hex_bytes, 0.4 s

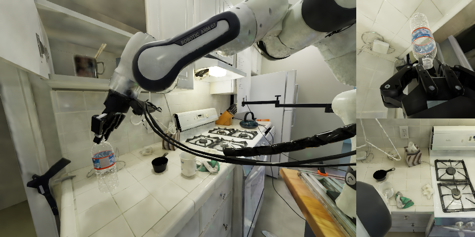R -257 115 369, -52 86 0, -6 -3 -100, 27. Camera 376, 0 15 99, 100 3 0

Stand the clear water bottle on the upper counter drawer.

8C381E9737F07FB801FFF
